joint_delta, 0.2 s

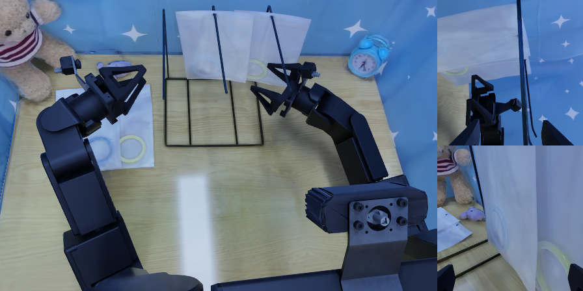R joints -17 13 12 -85 -26 39 16, 498 -60 154, 63 78 -6, 78 -63 -3, 79. L joints 13 -11 20 111 93 28 -73, 434 217 266, 60 -80 -1, -13 -11 99, 42. Camera 45 158 810, 40 -13 -91, -11 -99 9

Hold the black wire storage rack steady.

R485495510525519510467501 L506482482487545517516501
